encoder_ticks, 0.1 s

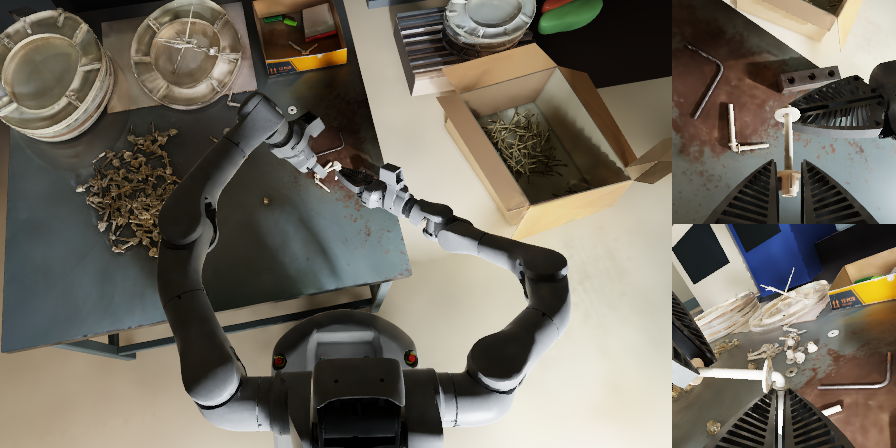R joints 14 -50 -110 -87 96 19 13, 634 11 118, 59 75 -29, 63 -65 -41, 5. L joints -36 27 83 -64 -55 73 -44, 606 69 179, 5 -36 -93, -73 -65 21, 21. Camera 4 30 1389, 34 0 -94, -2 -100 0
2204,1484,801,1053,3143,2259,2194,5,1644,2358,2994,1318,1427,2880,1552,21

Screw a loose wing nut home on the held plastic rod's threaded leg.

2204,1484,801,1053,3143,2259,2195,0,1644,2354,2995,1322,1427,2879,1552,15
